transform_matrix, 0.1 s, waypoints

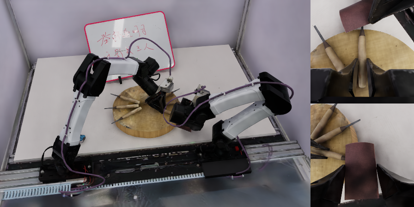R 163 -190 72, 86 -10 -50, -30 -90 -33, 66. L 233 -104 64, -45 -64 -63, -82 57 1, 15. Camera -739 62 1041, 72 -10 -69, -13 -99 0
right matrix: 0.420 -0.295 0.858 0.163 -0.435 -0.896 -0.095 -0.190 0.796 -0.333 -0.505 0.072; gripper: 0.066
left matrix: -0.348 -0.822 -0.450 0.233 -0.522 0.569 -0.636 -0.104 0.778 0.013 -0.628 0.064; gripper: 0.015

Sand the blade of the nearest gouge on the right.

right matrix: 0.490 -0.333 0.805 0.144 -0.462 -0.883 -0.084 -0.185 0.739 -0.331 -0.587 0.077; gripper: 0.046
left matrix: -0.336 -0.824 -0.456 0.228 -0.591 0.561 -0.580 -0.092 0.734 0.075 -0.675 0.038; gripper: 0.000
